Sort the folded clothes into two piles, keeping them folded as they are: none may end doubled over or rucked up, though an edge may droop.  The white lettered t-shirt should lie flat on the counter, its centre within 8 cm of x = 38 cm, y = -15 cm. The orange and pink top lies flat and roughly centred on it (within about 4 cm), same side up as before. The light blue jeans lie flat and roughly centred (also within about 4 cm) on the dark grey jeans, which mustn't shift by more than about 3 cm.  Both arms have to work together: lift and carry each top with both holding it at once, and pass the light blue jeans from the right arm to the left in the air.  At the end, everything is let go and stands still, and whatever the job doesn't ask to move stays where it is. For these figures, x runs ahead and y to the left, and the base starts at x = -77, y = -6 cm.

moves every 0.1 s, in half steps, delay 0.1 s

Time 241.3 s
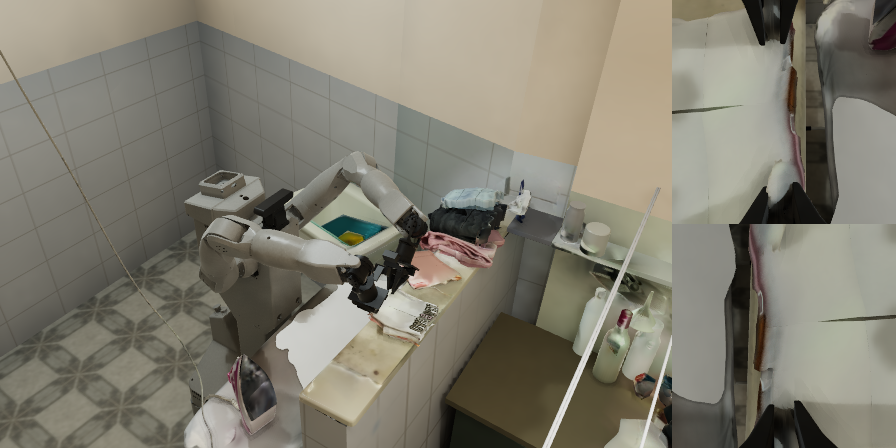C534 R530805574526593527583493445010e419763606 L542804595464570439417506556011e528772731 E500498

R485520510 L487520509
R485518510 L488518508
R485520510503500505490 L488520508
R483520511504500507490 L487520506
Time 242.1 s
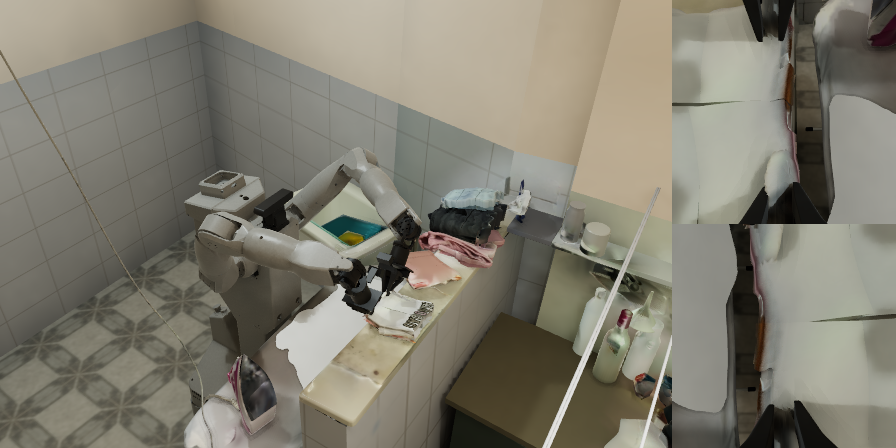C534 R527808577530592527582490444010e413761607 L539808598465569437417508555012e529771736 E500498

R485520510503498508490 L490518507e493490500
R487518509503498508490 L491516504505500504490
R490520507504498509490 L492516503505500504490
R490518507503498508490 L494518502505500504490
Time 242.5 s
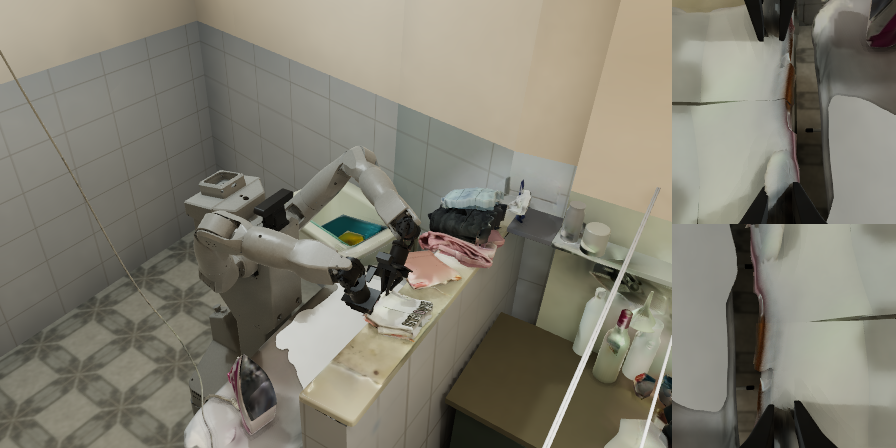C534 R527808577530592526582489444010e412760608 L539808598465569437417508555012e528770737 E500498

R490518507503498508490 L494516502505500504490
R490518507503500508490 L494516502505500504490
R490518507503500508490 L494514502
R490518507503500508490 L496514501
R490516507504498509490 L496512501
R490516507504498509490 L496512501
R490516507503498508514 L496512501504502502514
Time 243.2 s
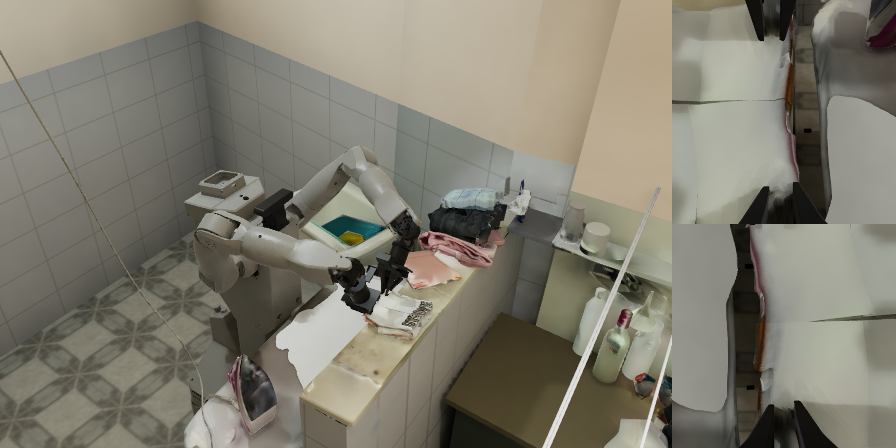C534 R527808577530592526582489444010e412760608 L539808598465569437417508555012e528770737 E500498

R490516507503500508511 L496512501504502502510
R492516506503500508509 L496512501503500501507
R505502494 L494500499
R504496495 L493492500
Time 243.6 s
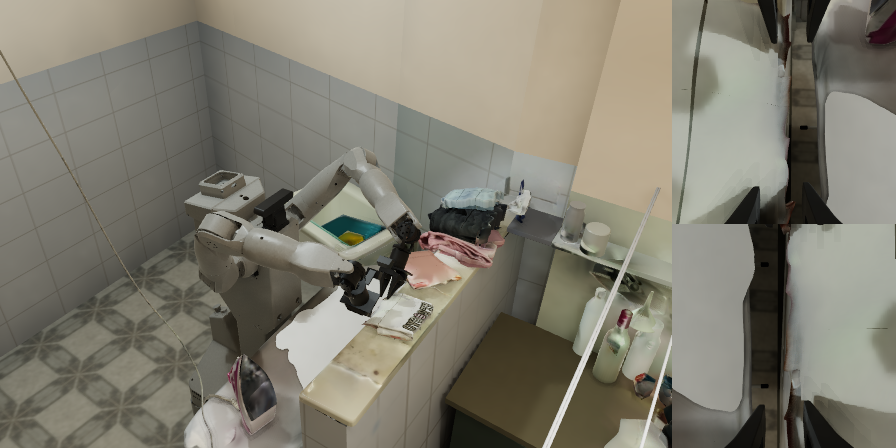C534 R525812579524593529583496445020e412761607 L539811598465570438416506554021e528770737 E500498

R502492496 L496492501
R501494497 L497492499
R501494497 L497494499
R501496497 L499494498
L500496500
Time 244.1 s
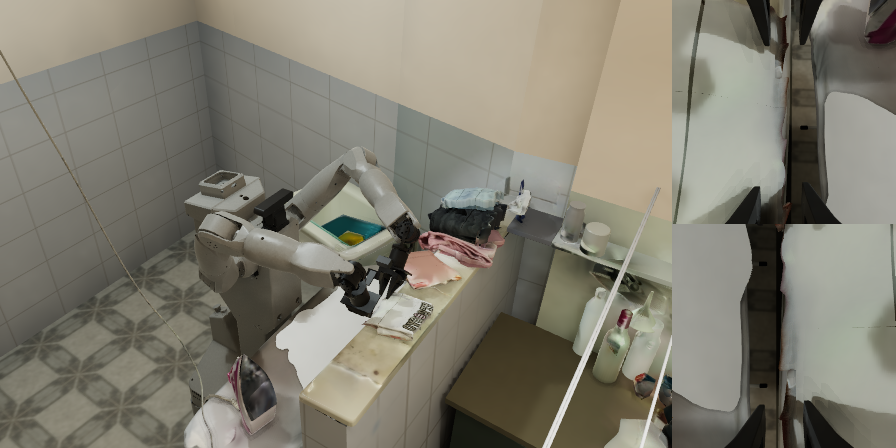C534 R525812579525593529583495445020e413761607 L539811598464570438416506554021e528770737 E500498

L500496500
L500494500
L500496500
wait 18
R498488501 L500488500
R498480501 L498480501
R500460507499496498500 L498460508499498498500
R505444514499492496500 L499442513498494497500
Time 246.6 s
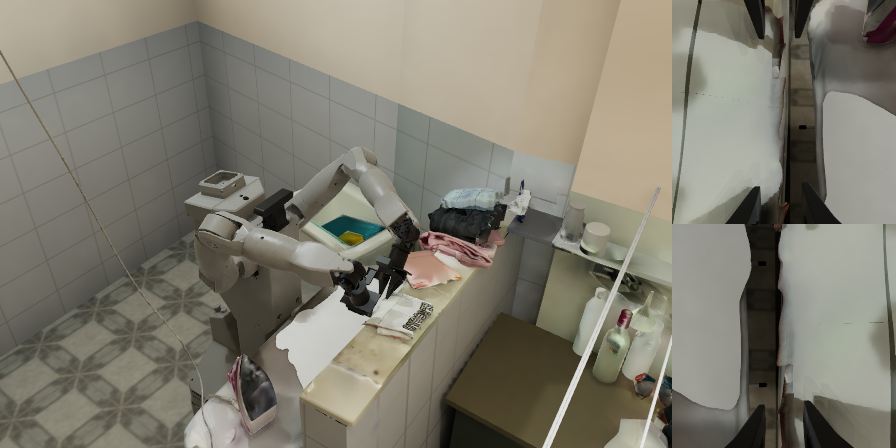C534 R525811578525593528583495445020e413761607 L538811599464570438416505555021e528770737 E500498

R515432526495484489500 L501428530494484492500
R526430538494476485500 L505422543490478490500
R530436547493472483500 L504426560489474488500
R533444548493470483500 L507430563488470486500
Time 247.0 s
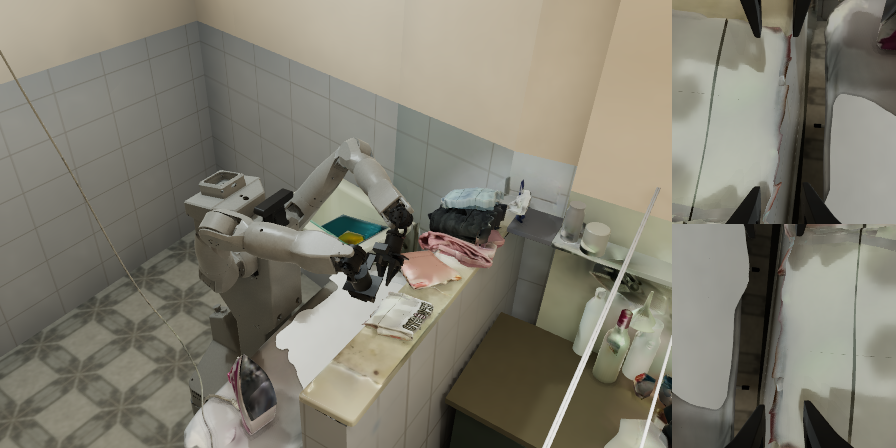C534 R528798583528592529588487455020e413760609 L538800604476570433411512544021e523764746 E500498

R534462547496468483500 L503450565491470487500e479474594
R537474547496466483500 L505464564493470486500e479480587
R536494550498466487500 L508480562493468486500
R538504549498468487500 L507492560495468486500
